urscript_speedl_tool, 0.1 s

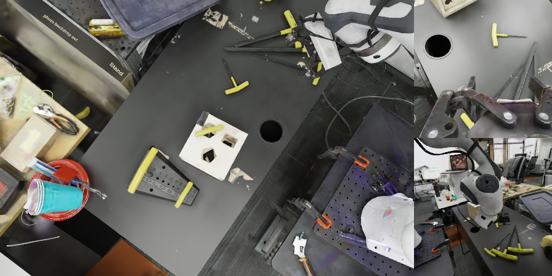R 244 993 359, -54 83 -15, -41 -10 91, 88. Camera 1111, 0 99 14, 100 0 0

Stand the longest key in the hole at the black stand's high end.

speedl(in_tool([-0.181, 0.085, -0.031, -0.39, 0.32, 0.76]), a=5)
rq_move(0)
